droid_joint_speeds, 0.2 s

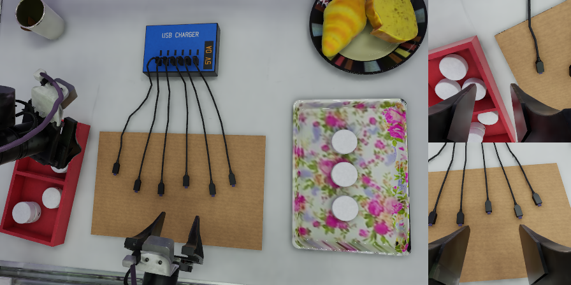R joints 77 98 53 -21 69 66, 218 -21 96, 94 -7 -33, -8 -100 -2, 65. L joints -13 100 79 -47 2 13, 365 222 101, 33 -12 -94, -44 -90 -4, 43. Camera 300 -206 705, 11 19 -98, 2 -98 -19

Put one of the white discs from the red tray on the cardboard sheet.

[0.11, 0.49, 0.45, 0.77, -0.36, -0.91, 0.26, 0.61, 0.10, -0.04, 0.09, 0.26, 0.75, 0.51]
